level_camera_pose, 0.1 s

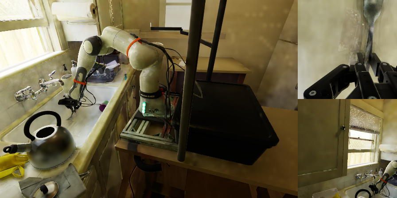R -639 750 1075, -15 98 14, -99 -14 -7, 16. Camera 600, 0 51 86, 100 0 0
R340687519485598514401486493016

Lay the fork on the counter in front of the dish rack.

R350672519485598514401486494000
